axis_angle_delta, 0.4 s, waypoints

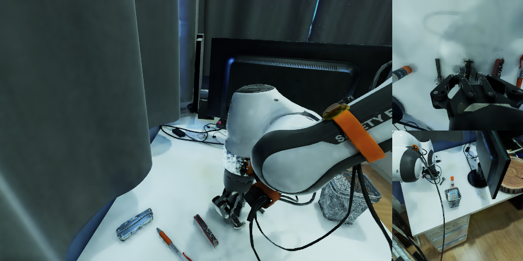R 585 406 14, 0 0 -100, -26 96 0, 33. Camera 298 627 448, 83 -31 -47, -33 -94 4

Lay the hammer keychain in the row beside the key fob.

position: -0.2 -0.7 7.0; rotation: 0.58 -0.80 0.14 0.1; gripper: 4.2
